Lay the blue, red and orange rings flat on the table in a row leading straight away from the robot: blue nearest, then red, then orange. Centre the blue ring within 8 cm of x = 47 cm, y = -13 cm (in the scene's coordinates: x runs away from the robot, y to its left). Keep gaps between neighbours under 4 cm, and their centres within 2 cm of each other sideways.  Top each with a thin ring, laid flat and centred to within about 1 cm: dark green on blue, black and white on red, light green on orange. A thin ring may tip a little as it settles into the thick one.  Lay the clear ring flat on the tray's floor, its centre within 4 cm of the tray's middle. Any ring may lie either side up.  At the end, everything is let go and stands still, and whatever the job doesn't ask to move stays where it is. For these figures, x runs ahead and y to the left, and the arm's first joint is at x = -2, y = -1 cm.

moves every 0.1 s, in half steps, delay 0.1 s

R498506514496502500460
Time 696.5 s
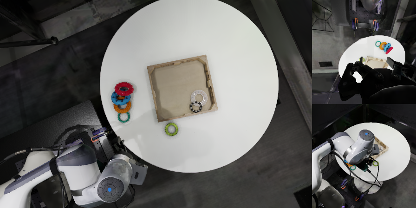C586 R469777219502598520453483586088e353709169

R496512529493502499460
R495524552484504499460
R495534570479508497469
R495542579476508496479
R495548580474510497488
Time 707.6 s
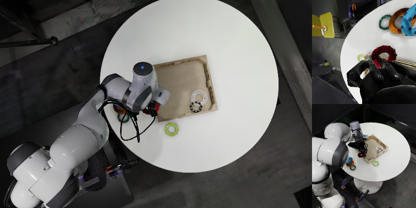C586 R494822258507592462471539588027e418701208

R560504437521492496490
R561506438521492496490
R559506439521492496490
R560508441521492496490
R560508441521492496490
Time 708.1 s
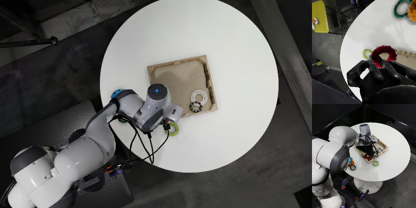C586 R508824246508596472469529591027e418701204

R561508443522492496490
R562512445522492496490
R563518446523492497490
R564526448523492497490
R565536452521492496490
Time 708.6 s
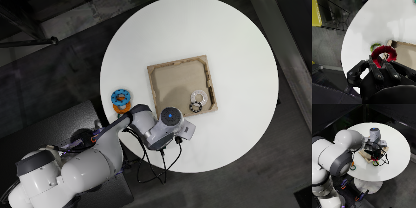C586 R521824235510598484466518592027e421701200

R569542454521492496490
R571548458521492496490
R573550459521492496490
R575552458520492495490
R573552459520492495490
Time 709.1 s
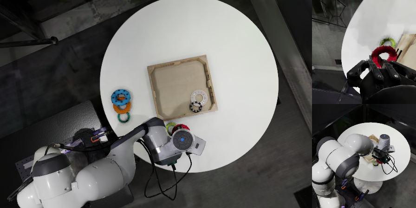C586 R532832225510599495463508593027e429704197

R558538473515494495490
R551534477513496496490
R546530484513496496490
R542526486513496496490
R535522489511496495490
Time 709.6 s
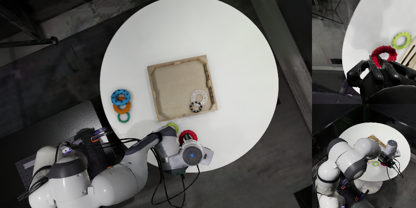C586 R541839218510599503461501592027e437709194

R529522495508496494490
R522522500506498495490
R517522503506498495490
R515518504506498495490
R514518502506498495490
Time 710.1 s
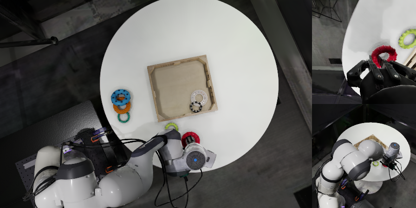C586 R544843216510599505460499592027e441712193

R512518501506498495490
R510514502504500496490
R510512502504500496490
R511510504504500496490
R511506504504500494490
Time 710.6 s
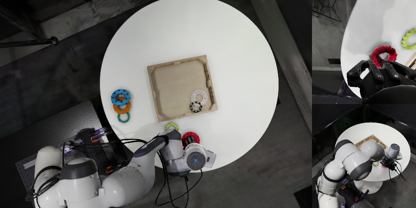C586 R544846216510599506459498591027e443714192

R510504502504500494490
R508504503504500494490
R508504503504500494490
R508504503504500494490
R508504503504500494490
R504504503
R500504500
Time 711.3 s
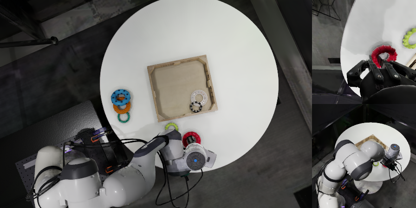C586 R546846217512599507460498591027e444714192

R497504499502500499515
R497504499502500499515
R497504499500500500515
R496502500500498500509
R496498500
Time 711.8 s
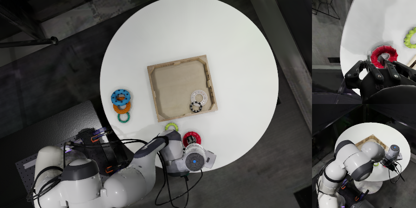C586 R546847217513599508460498592042e444714192

R497494499
R497494499
R497494499
R497494499
R497494499
R497494499
R497494499
R497494499
R496496500
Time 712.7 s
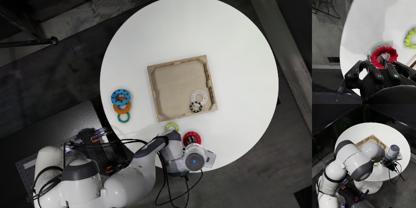C586 R546847217513599508459498591042e444714192

R496498500
R496500500
hold
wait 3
R496482497
R494464496
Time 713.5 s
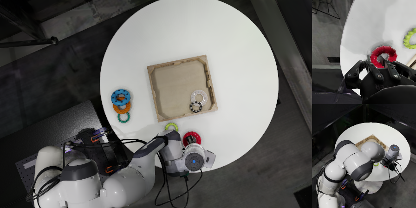C586 R545847217513599508459498591042e443713192

R481444503498502501500
R467428510
R445440523495504503500
R428454536490506503500
R418470546487508502505
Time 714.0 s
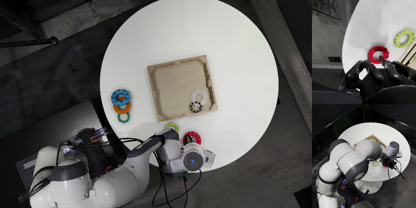C586 R541837219512599507459498591042e437709193

R417478548487508502505
R417480544485508501500
R420478538484508499500
R424478536484508499500
R424476536486508498500
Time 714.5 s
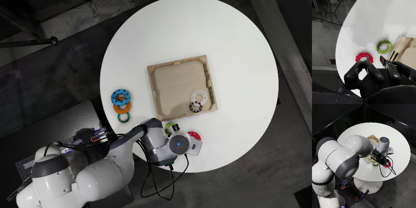C586 R526834229510600501461503592047e426703197

R425476538486508498500
R426478539486508498500
R427480541485508496500
R427482541485508496500
R427484541485508496500
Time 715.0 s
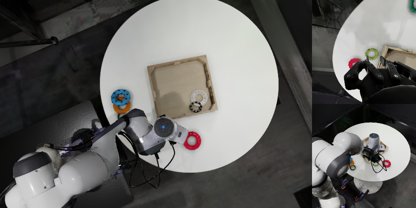C586 R511831238508599494464509593047e417700199

R428484543485510496500
R429484542485510496500
R432484543485508496500
R433486545485508496500
R435486544487508496500
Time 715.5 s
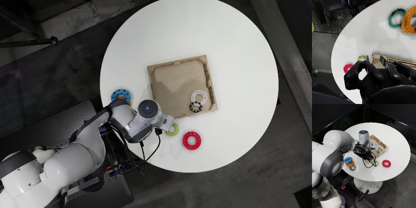C586 R495829247506599486467515593047e410698201

R436488546487508496500
R436488546487508496500
R436488546486508494500
R436488547486506494500
R436488547486506494500
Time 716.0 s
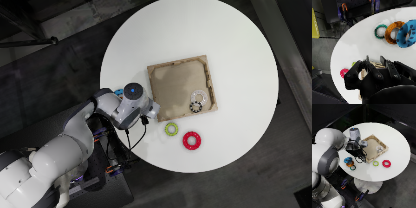C586 R480828257504598479469521593047e405697203

R437488549487506496500
R438490551488508495500
R444490553488508495500
R464490545493508495500
R472494543494506496500
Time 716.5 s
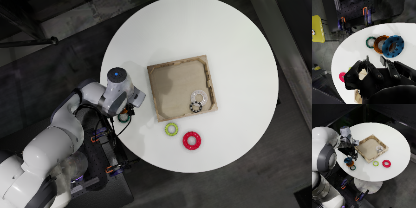C586 R466827264504596471471529591047e402697205

R478498540494506496500
R478500540495508498500
R479504542495506498500
R489504537496506497500
R492506533497506499500
